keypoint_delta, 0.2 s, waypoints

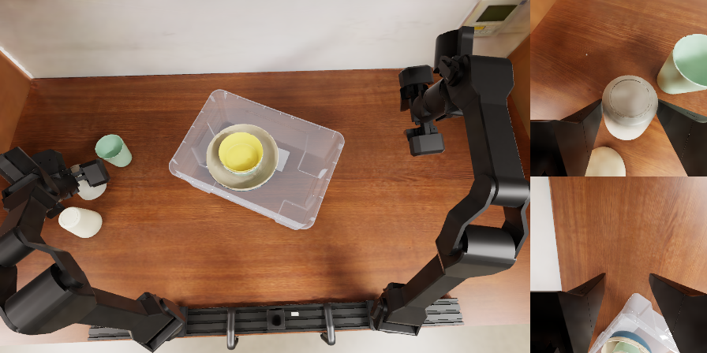R 330 579 368, 4 96 29, 11 28 -95, 50. L -495 708 274, -24 81 53, 92 2 39, 56. Camera 794, 0 93 36, 100 0 0

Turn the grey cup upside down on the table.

R500500500501501495500499504 L500500500490500496510500505
